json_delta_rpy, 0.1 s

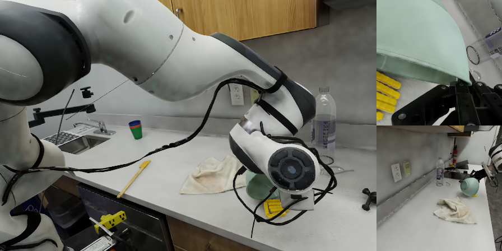R 654 -217 125, 74 43 -51, 66 -36 66, 6. Camera 112 -544 506, 51 80 -32, 80 -57 -17

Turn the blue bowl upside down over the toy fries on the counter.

{"arm": {"position": {"x": -1.5, "y": -4.2, "z": -1.3}, "rotation": {"roll": 1.5, "pitch": -0.9, "yaw": -0.9}, "grip": 0.00}}
